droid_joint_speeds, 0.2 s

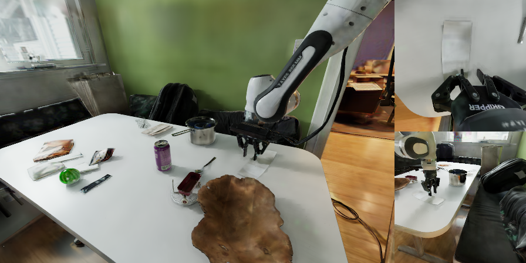R joints -7 36 6 -117 -7 155 83, 584 -7 20, 0 1 -100, 98 18 0, 45. Camera 245 564 447, 70 -56 -43, -63 -77 -3

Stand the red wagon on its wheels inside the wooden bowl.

[-0.01, -0.05, 0.01, -0.02, 0.01, -0.03, -0.01, 0.50]
